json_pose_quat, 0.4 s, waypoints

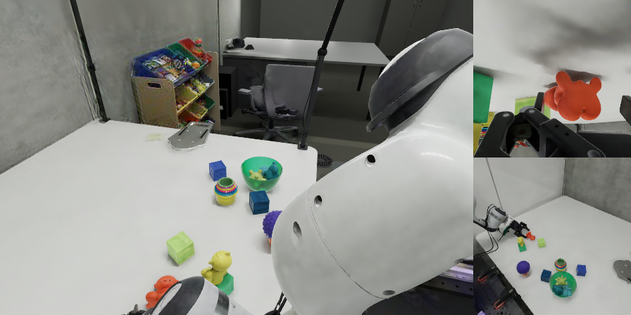R 583 276 33, 45 -63 -63, 84 54 5, 87. Camera 326 550 640, 21 -81 -54, -97 -26 0
{"arm": {"position": [0.583, 0.276, 0.033], "rotation": [0.387, 0.441, 0.788, -0.186], "gripper": 0.087}}

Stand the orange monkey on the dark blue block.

{"arm": {"position": [0.576, 0.276, 0.061], "rotation": [0.277, 0.505, 0.803, -0.152], "gripper": 0.088}}
